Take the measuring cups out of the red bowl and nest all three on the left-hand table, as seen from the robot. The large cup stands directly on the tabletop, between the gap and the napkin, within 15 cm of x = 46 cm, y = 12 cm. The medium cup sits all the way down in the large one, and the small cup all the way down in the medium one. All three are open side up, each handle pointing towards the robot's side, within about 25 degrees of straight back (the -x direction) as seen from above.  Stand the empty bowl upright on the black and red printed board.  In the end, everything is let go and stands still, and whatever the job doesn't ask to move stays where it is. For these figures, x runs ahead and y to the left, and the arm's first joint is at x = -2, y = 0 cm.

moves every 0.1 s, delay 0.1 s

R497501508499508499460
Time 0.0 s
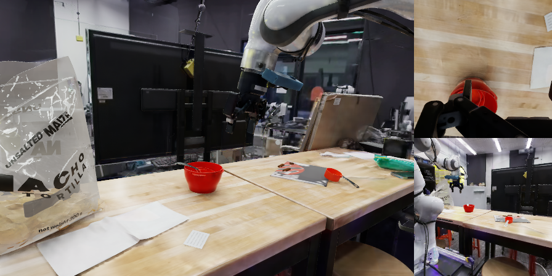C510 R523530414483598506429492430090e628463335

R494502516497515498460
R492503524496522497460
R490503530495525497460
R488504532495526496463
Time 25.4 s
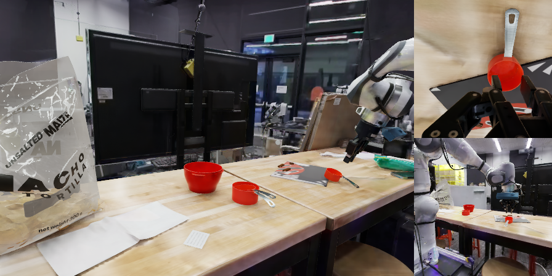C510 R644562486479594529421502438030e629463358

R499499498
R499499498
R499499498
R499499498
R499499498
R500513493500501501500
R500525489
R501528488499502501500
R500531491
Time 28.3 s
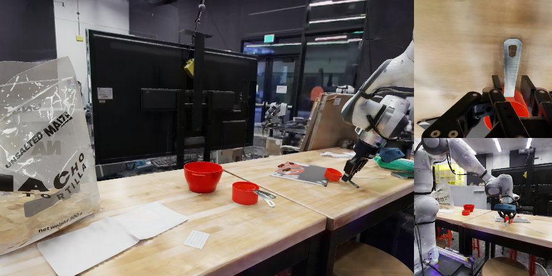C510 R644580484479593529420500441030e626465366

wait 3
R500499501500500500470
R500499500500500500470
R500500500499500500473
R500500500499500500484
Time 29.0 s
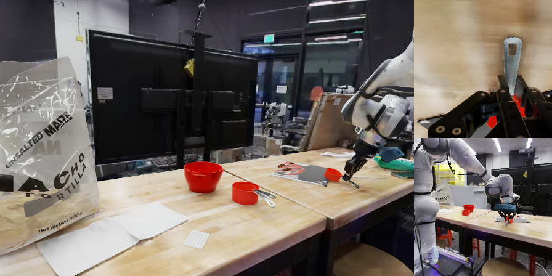C510 R644580484479593529420501441014e626465366

R500500500499500500486
R500500499499500500486
R500501499499500500486
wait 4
R499483498
R498466498
R483453490497501498490
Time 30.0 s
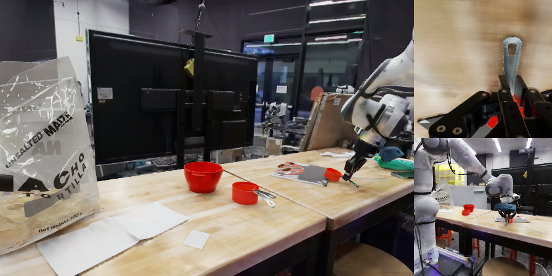C510 R644578485480594528420501440014e627464364

R467444480497501498490
R456452473497501498490
R453462469497500499490
R455474466497500499490
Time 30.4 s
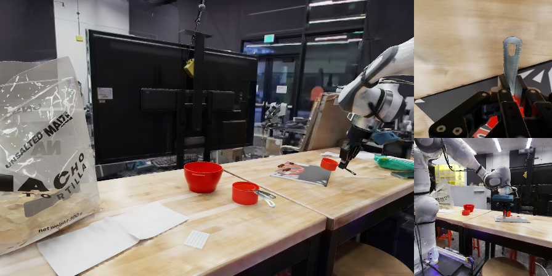C510 R634565482484596524420501440014e629463356

R469485471
R469489472498501499490
R467491471498501499490
R461490469497500498490
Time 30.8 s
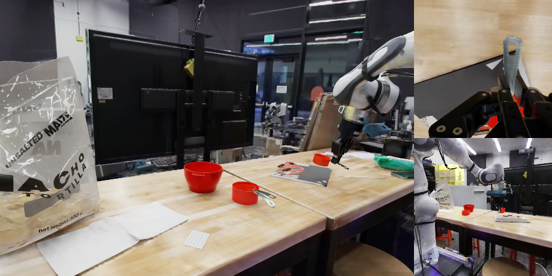C510 R624561476485597520420500440014e630462348

R469492474
R469492473499500498490
R467493472498501498490
R461493469498500498490
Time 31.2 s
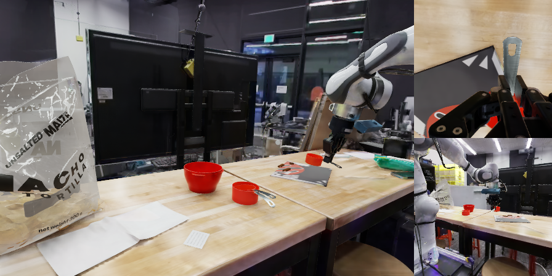C510 R614559470488598517420501440014e630462344

R469493474
R468494473498500498490
R467494472
R461495469497500498490
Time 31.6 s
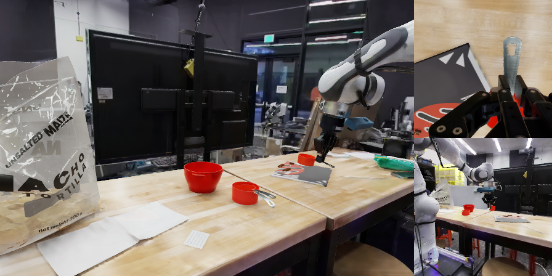C510 R604558464490598514420501440014e629462341

R469496474
R469496474498500498490
R468497474498500497490
R463497471498500497490
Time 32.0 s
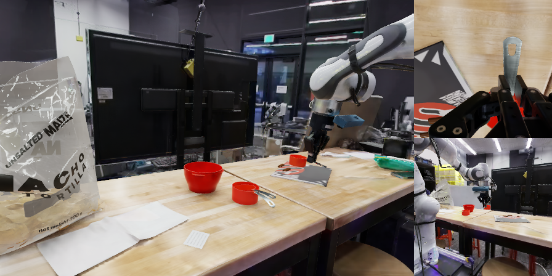C510 R594557458492599511420500439014e628462339

R470497476
R470497475498500498490
R469498474498501498490
R464498471497501497490
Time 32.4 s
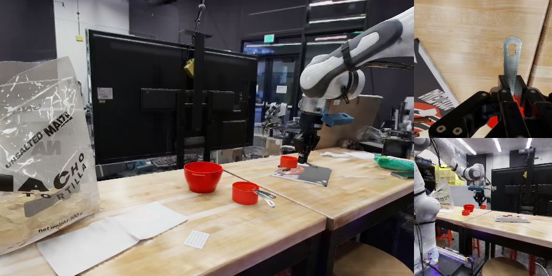C510 R583557452495600508421501439014e627462338

R471497477
R469497477498500498490
R468497478498500498490
R463497476497500497490
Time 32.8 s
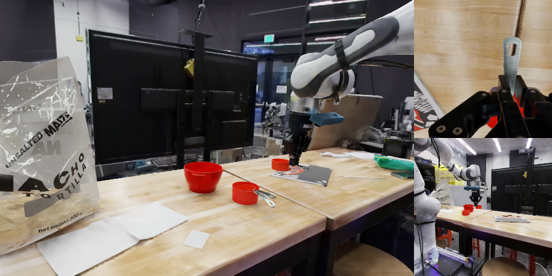C510 R574557446498600505421501439014e626462338

R469497480498500498490
R467499481497500498490
R465501481496501498490
R459503479496501498490
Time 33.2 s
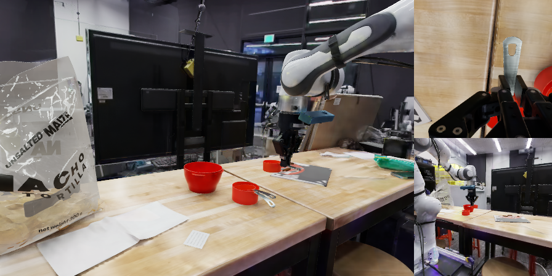C510 R564557440501600503421503438014e625462338

R466502483496501499490
R464503482496501499490
R465503482496501499490
R464503481496501499490
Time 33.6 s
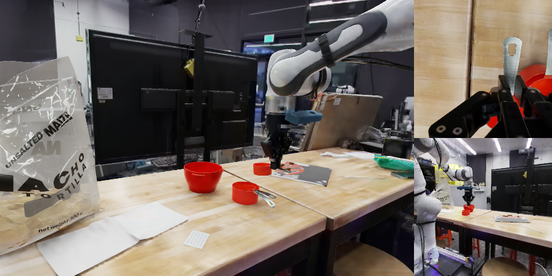C510 R555558435504600501421504438014e622462341

R466503482496501499490
R475502487496501500490
R479502489496501500490
R482502491497501500490
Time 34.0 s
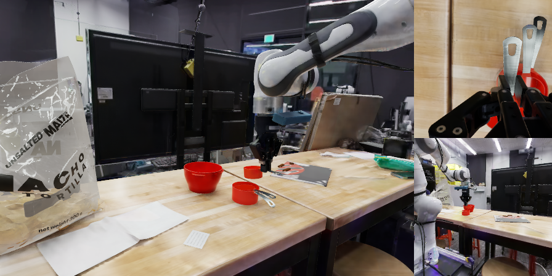C510 R547559431506600499422504438014e620462343

R483501491497501500490
R483501490
R485501490
R486501491
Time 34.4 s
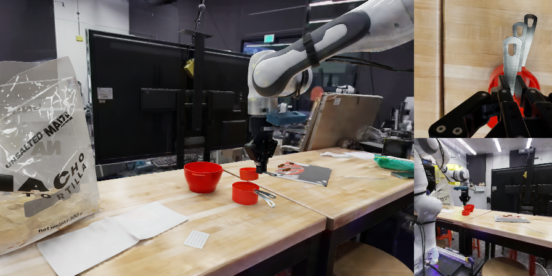C510 R544560429507600498422504438014e618462345

R486501491497501501490
R486500491
R489500492
R491499494
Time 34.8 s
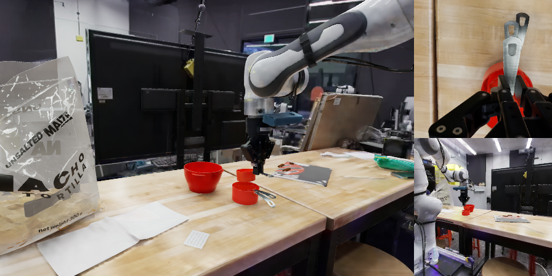C510 R541560428507600497422503438014e617462346

R494499494
R495499495
R495499495
R495499495
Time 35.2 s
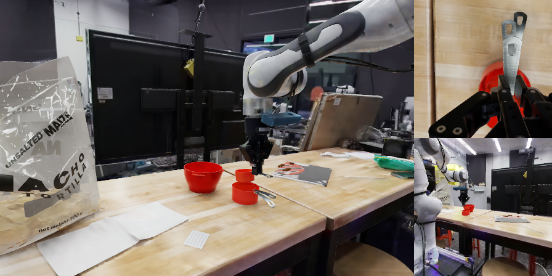C510 R541560427507600496422503438014e617462346

R496499496
R497499497
hold
hold
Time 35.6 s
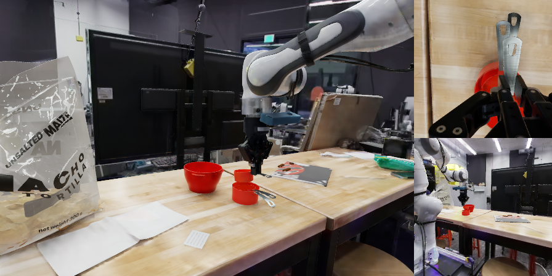C510 R539560426506600495421502439014e617462346

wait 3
R502510499
R503517498
R504523498
R503520499
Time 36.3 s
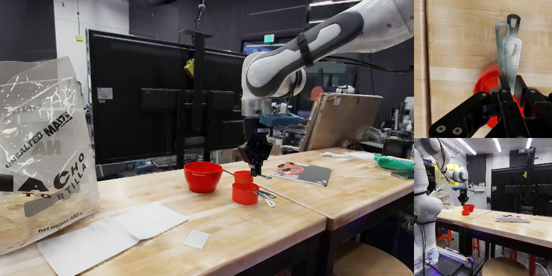C510 R540562425507600494421502439014e616462347

R502519500
R501516500
R501515500503499501490
R501515500503499501490
